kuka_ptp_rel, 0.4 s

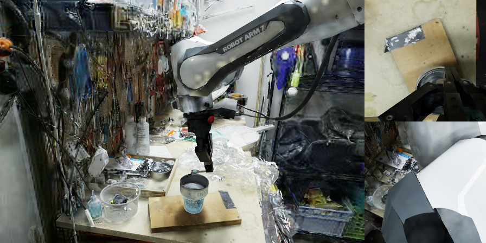R joints 4 7 -3 -113 -4 107 -23, 520 -8 165, -23 -7 -97, -40 92 3, 4. Camera 209 528 506, 57 -75 -32, -79 -61 2

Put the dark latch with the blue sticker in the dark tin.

PTP_REL {A1 0.54, A2 2.58, A3 -0.40, A4 0.28, A5 -0.31, A6 0.98, A7 0.19}
GRIP(0.4)
